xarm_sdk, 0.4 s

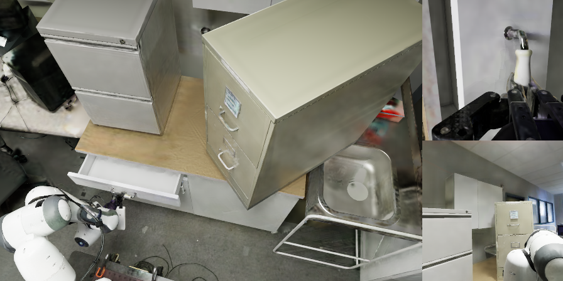R 505 177 -88, 86 -4 -51, -51 0 -86, 13. Camera 96 -424 1420, 49 14 -86, 28 -96 0
arm.set_servo_cartesian([505.0, 176.7, -87.5, -120.5, -0.9, -91.8])
arm.set_gripper_position(126)

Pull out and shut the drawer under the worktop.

arm.set_servo_cartesian([554.5, 181.3, -85.6, -120.2, -0.5, -91.8])
arm.set_gripper_position(2)
